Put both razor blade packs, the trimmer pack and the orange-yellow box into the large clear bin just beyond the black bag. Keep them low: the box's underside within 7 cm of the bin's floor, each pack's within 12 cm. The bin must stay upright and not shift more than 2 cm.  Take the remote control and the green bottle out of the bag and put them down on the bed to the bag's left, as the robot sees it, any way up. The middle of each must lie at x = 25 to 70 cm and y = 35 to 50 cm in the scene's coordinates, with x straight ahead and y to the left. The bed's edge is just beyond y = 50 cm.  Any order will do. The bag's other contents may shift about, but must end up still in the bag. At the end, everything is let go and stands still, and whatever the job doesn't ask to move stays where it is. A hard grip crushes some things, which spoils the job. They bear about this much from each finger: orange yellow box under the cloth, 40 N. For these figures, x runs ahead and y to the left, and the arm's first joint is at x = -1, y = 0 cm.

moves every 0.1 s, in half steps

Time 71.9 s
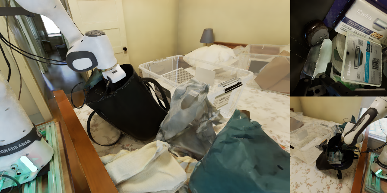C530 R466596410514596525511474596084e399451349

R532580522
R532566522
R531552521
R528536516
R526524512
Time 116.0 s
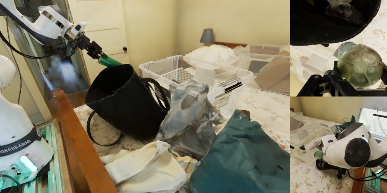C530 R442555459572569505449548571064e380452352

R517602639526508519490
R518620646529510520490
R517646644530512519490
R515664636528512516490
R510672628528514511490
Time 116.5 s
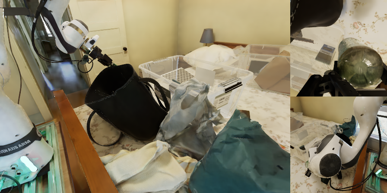C530 R448576479567573513449532580063e417464370

R507670622527514507490
R503664613526514505490
R503660606525512503490
R501650591523510500490
R498642578522510501490
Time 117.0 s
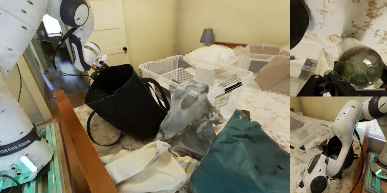C530 R452606494568571518454522586064e429485389

R494624562517508501490
R487616552515506502490
R482604536511502503490
R480596529508502505490
R479576522506500506490
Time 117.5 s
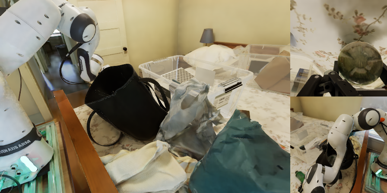C530 R453622499570569519457519588063e430498397

R479562520506500506490
R482548520508500505490
R483538518508500505490
R482532516508498505525
R482528516506498506525
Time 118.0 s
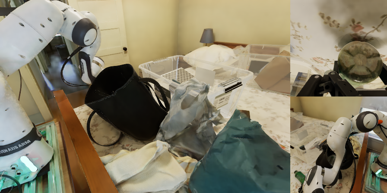C530 R453625499570569519458519589067e430501398

R480526517506498506525
R476528515506498506517
R473528509504498507507
R477524505504500507500
R487514501
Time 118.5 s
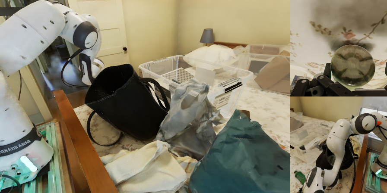C530 R451628501568570521457516589088e430504399

R497504502
hold
R503496501
R502496499
R501498495
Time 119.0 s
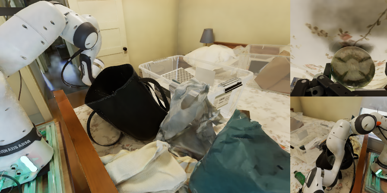C530 R451629502568570521457515589088e430504400

R501498495
R501498495
R500498496
R500498496
R498498497
R498498497
R498498497
R498498497
R498498497
R498498497
R498498497
R500498496
R501496497
R501496497
R502496499
R500496500
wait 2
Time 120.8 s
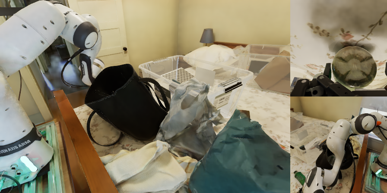C530 R451628501568570521457515589088e430503399

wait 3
R493488497
R485476495498500504500
R471450487495502508500
R461428482495502510500
R450396465489502513500
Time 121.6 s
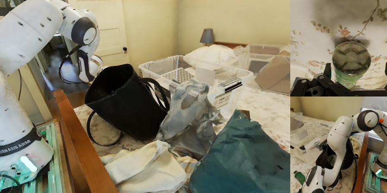C530 R446622500565574519458514590088e429498397

R443374448489502516500
R439356427484504517500
R441346412483504518500
R445346398478504518500
R450346387477504516500
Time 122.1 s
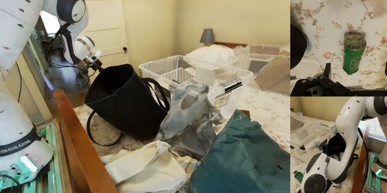C530 R433597490552584511459514590088e426478384

R458352378475506517500
R462354373474506516500
R473368367475506517500
R482378366477506516500
R495404369481504514500
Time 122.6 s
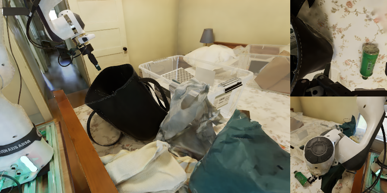C530 R424572469537593498461518590088e415460363

R507424393487502510500e357432407
R514454415489500505500e378452434
R520474418491498505500
R518482437495496503500
R518476426497498511500e587508412
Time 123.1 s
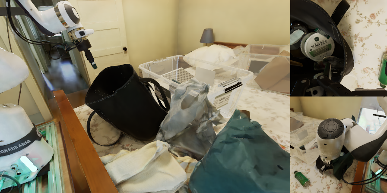C530 R426566450533594489462524589088e402452349

R527476402499500522500
R532476380499502529500
R540496377502506534500
R542514381504508533500
R545544393502510527500
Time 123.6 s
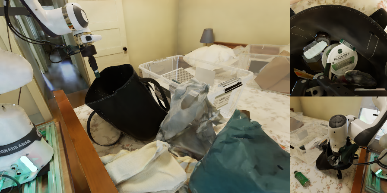C530 R436572426521596481464526590088e417455332

R550566402499508522500
R555590417496508516500
R559606431495506515500
R559606450496506512500
R557602463496504509500
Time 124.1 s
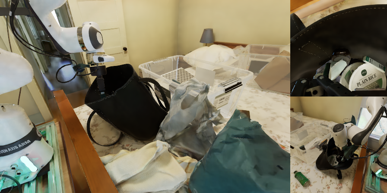C530 R444593406506596474469527591088e426459327

R554582481496500505500
R551566492495498503500
R543542505
R540524516500496500500
R532508525
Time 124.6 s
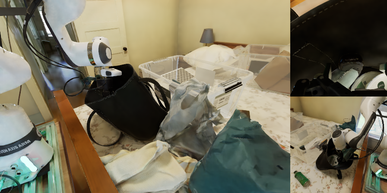C530 R449605399503595469470530590088e431462333

R527500528
R521498531504496500500
R521496531505496501500
R519496531505496501500
R519496531505496501500
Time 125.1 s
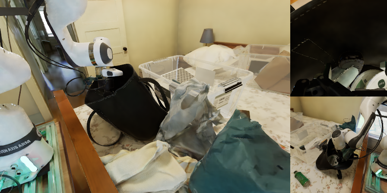C530 R450605400503595470470530591088e432462333

R516498526
R509500518
R502500508
hold
R500500496
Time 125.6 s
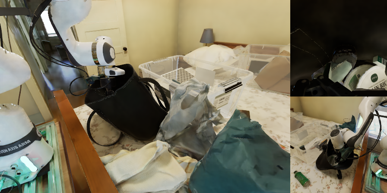C530 R452605404502596473468527591088e434464333

R500498493
R500498493
R501496495
R501496497
hold
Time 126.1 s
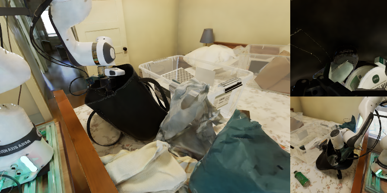C530 R452605403502596472468528591088e435464333

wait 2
R504508495
R506518491498500501500
R513542483496502505500
R517564478494502509500
R514576480496504512500
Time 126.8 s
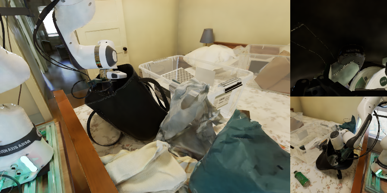C530 R454610400502595469467530590088e437466334

R507580484498504513500
R500572488499504510500e556550508
R496562493500504507500e545542508
R495546499502504503500
R496534505
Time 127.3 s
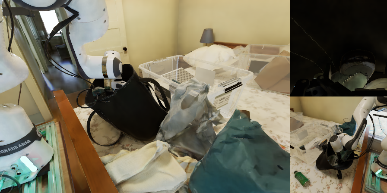C530 R455620396498594466465531588088e445473335

R495522508504506500500
R496516509504506500500
R498512504504506500484
R497508499504506500484
R497510499504506500460
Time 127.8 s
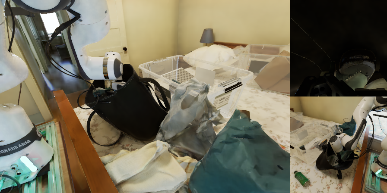C530 R456621396498594466465531589073e446474336

R495510499504506500460
R495510499504506500460
R493510497504506500460
R493510500504504500460
R493510500504504500460
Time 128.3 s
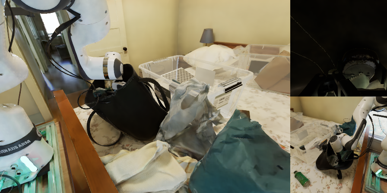C530 R456621396498594466466531589054e446474335

R493510500504504500460
R493510500504504500490
R493510500505504501490
R493510500505504501490
R493510500505504501490
R488500500
R482490501
R476478503
R471466506
R461446510
R458432512
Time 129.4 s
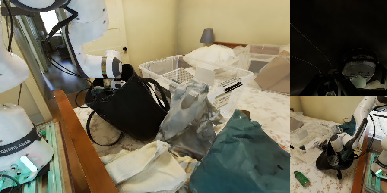C530 R453618397495595468468529590054e444472333

R457410514502498496490
R457394514501494495490e383410508
R457374517499490491490e354400507
R459362518500488488490
R460358515498486485490
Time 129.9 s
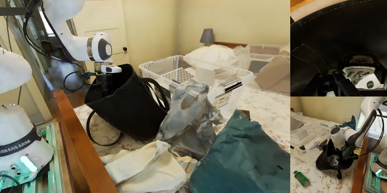C530 R444598405497596474467524591054e430461330

R474398499494488487490
R470396504498488489490
R463402508500488493490
R453392519504488495490
R455410518504492500490
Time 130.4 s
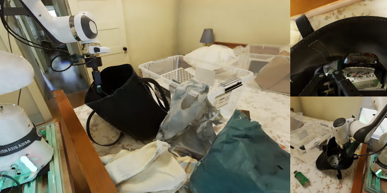C530 R439579409509596474461527588054e419456323

R462428514504496500490
R475454506
R485472498
R490482495
R494486494
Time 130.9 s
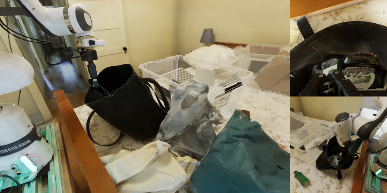C530 R436573411509597477459525588054e420458318

R494488494
R494488494
R492490495
R495492499
R497494499
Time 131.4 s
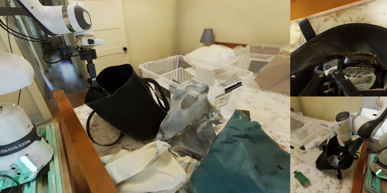C530 R435572410509597476460526588054e420458317

hold
hold
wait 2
R494492506502498499490
R487482510503496498490
R470454528507490496490
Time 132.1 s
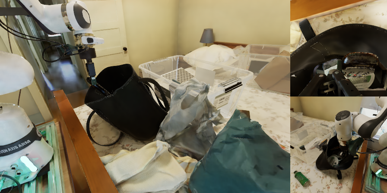C530 R434570411510597477459525588054e420458317

R454430540510486494490
R433406559517480490490
R420392572520476488490
R412396582522474486490
R410406587522472486490
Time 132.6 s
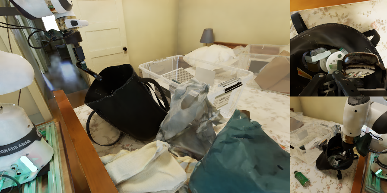C530 R420552423519598490449518584054e420459314

R420438591520472488490
R431464594519474486490
R448500599518474487490
R465526608518476487490
R483568614515478486490e460468597
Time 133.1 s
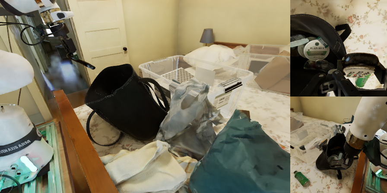C530 R407546438524597506436512576054e418457321

R495598618513478487490e443464619
R510632616509480488490
R518652611506482487490
R527662598505482485490
R530660587502484485490
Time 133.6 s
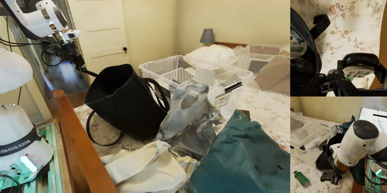C530 R405569454523596513430508571054e405452341

R531616566503486482490
R540604562504488476490
R541572552504488476490
R542594554505488481490
R545620555505486481490
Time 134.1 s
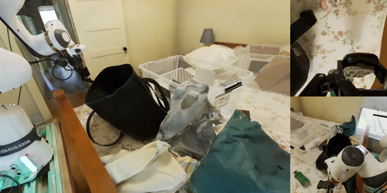C530 R406588462526595514428509569054e376455362

R546648556504486484490e388602650
R548654548503488482490e415608648
R544648541501488483490
R535622535502488485490
R528598530503490489490
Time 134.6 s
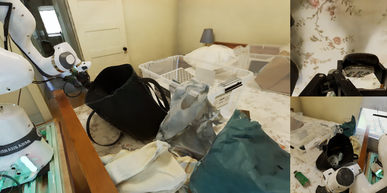C530 R409614466531594515427514567054e363470383

R524572528503492493490
R521552527504492495490
R520542525505492497490
R521542523505492497490
R520546518504492495490
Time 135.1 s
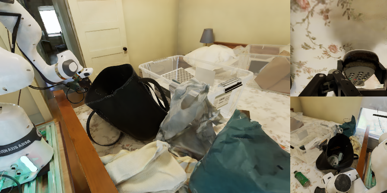C530 R410623467531594515427514567054e363476391

R520550518504492495490e493548539
R520546518504490495490
R519542519504490495490
R520530518506490494490
R520518518506492494490
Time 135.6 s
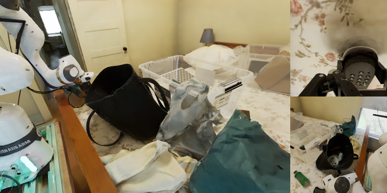C530 R410630467531594515427514567054e362481395

R520510518504492495526
R519506516504492495526
R519504516504492495526
R517504513504492495517
R515504510502494496508
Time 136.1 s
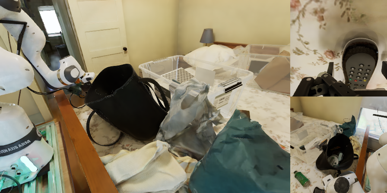C530 R411630468532593516426514565079e362483396

R510502505
R505500504
hold
hold
hold
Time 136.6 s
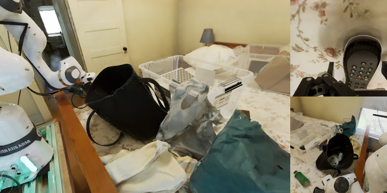C530 R412631469533593517425515564079e362483396

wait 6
R496484498
R492468498
R484426493
R477386488
R471358475
R464346461496502505500
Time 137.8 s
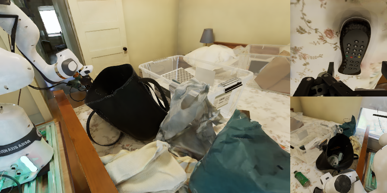C530 R411616473535591520424515564079e358477389

R466362453494502506500
R471386445494504506500
R478424448494504506500
R485452453494506506500
R489476460493506504500
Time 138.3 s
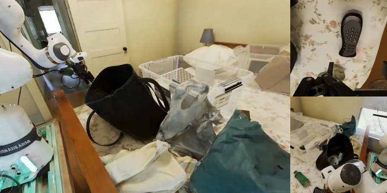C530 R407597470533592521423514563079e359465374

R496490467495506503500e506484475
R497496472495506503500
R498500473495506503500
R497500476495506503500
R498500478495506503500
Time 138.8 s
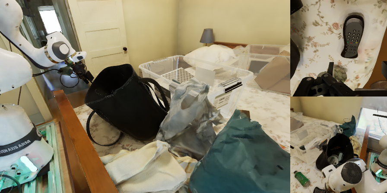C530 R407597468533592519424515563079e359464372

R496498482
R494498487
R496498493
hold
hold
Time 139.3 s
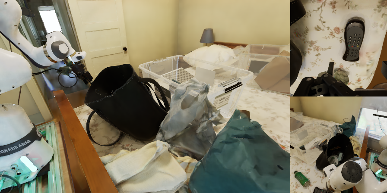C530 R406597466532593517425514565079e360463371

hold
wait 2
R508492505498500501500
R512482509496500505500
R524462516493502511500
R533444527490502518500
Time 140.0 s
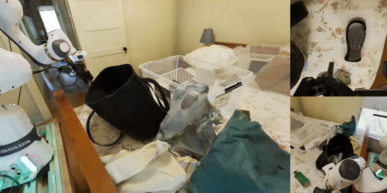C530 R408595466530594514426514566079e362462371

R540430534486502523500
R540424539486502527500
R531428540488502526500
R521436539490500525500
R510454531491498520500
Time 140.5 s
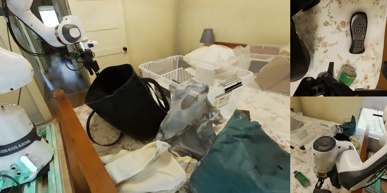C530 R417582470517598505428509569079e372458370

R502472529492496514500
R496488524496496509500
R491500520499494505500
R492506517499494503500
R490508515499494503500
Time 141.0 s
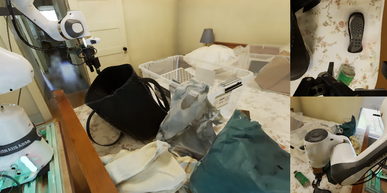C530 R417578471513599503428507569079e374458370

R493508516
R495506515
R498506513
R502504511
R504506507
